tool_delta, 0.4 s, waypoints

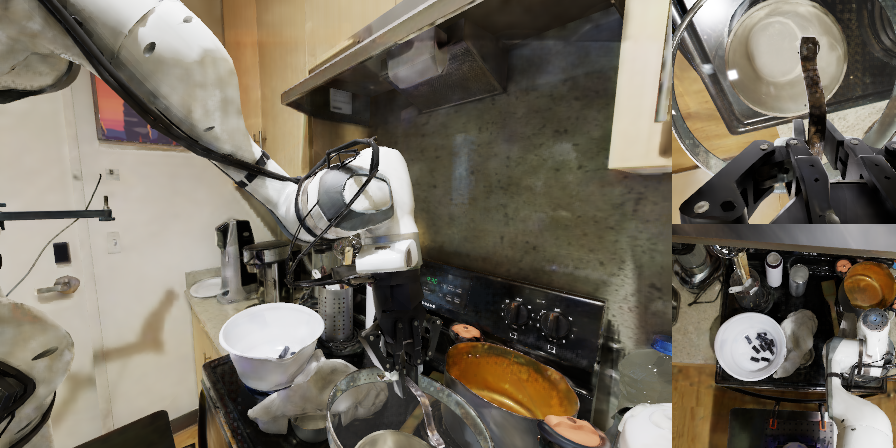R 100 282 358, 6 97 -22, 92 3 38, 13. Camera 502, 0 13 99, 100 1 0

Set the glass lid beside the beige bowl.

R507494539497502503487
